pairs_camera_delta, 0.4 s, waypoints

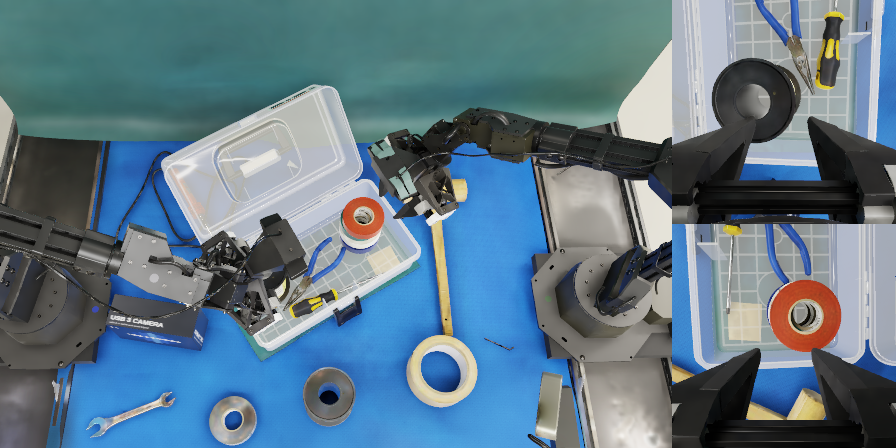R 91 -34 967, -46 49 74, -51 -83 24, 37. L -115 90 922, 27 8 96, 51 84 -21, 39. Camera 1018, 2 -40 -91

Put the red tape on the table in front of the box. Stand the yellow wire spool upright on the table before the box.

R: position x=-21 y=+29 z=+35 rotation rx=-0.4 ry=+0.8 rz=-2.2 grip=+1 | L: position x=+6 y=+1 z=+34 rotation rx=-0.1 ry=+0.7 rz=-0.2 grip=+1
